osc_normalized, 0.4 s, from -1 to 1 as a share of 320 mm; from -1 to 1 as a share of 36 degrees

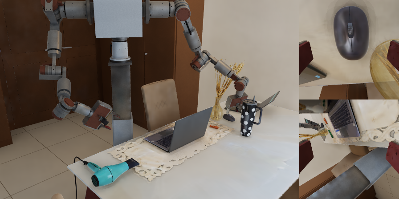R 364 -49 237, -41 72 -56, 1 -61 -79, 84. L -82 845 80, -37 -4 -93, 28 -96 -7, 83. Base. Camera 1776 13 882, -93 10 -34, 10 99 0

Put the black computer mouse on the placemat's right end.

[0.000, 0.000, 0.000, 0.000, 0.000, 0.000, -1.00, -0.019, -0.002, -0.028, -0.017, 0.002, 0.012, -0.99, 0.000, 0.000, 0.000]
